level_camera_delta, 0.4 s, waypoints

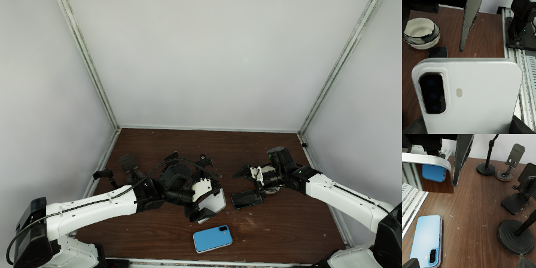R 152 665 361, -90 44 -5, -10 -8 99, 88. L 46 651 292, 81 58 5, 12 -8 -99, 71. Camera 876, 1 72 69, 100 -2 0

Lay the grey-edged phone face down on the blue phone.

R540548510497497452501 L504536487496496540486
